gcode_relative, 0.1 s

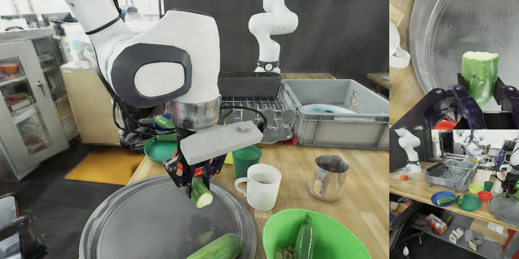R 520 -58 64, -1 -1 -100, -97 23 1, 37. Camera 291 -353 408, 54 70 -46, 77 -63 -5

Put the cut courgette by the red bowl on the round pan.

G91 G1 X-0.2 Y-0.2 Z-6.8 A0.0 B0.0 C0.0 S9.9
